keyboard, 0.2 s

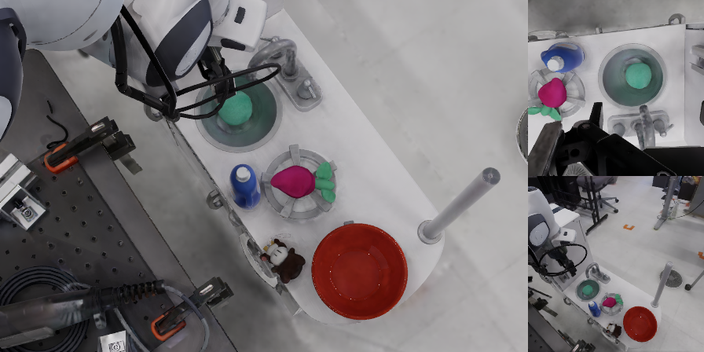R -87 962 413, -2 100 0, -48 -1 88, 87. Camera 1232, 0 97 25, 100 0 0

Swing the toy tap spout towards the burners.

> d10 f16 w7 e1
